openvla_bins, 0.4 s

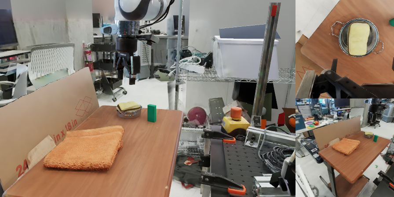R -80 -58 954, -4 96 28, 54 25 -80, 88. Camera 363, 0 -95 -30

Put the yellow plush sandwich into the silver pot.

128 128 128 128 128 128 255
